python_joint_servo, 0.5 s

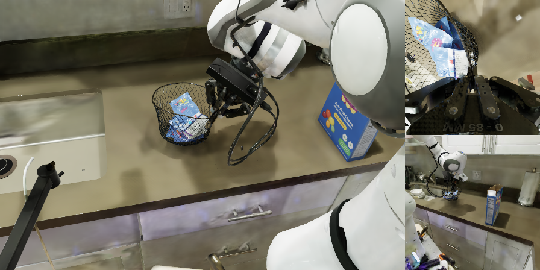R joints 10 -8 9 -142 35 133 18, 424 220 130, -7 39 -92, -41 -85 -33, 4. Camera -235 218 734, 70 3 -71, 9 -100 5
arm.servo_j([0.174, -0.140, 0.149, -2.470, 0.603, 2.317, 0.318])
arm.gripper.move(0.004)

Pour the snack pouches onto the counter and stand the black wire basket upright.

arm.servo_j([0.183, -0.069, 0.173, -2.371, 0.754, 2.251, 0.717])
arm.gripper.move(0.001)
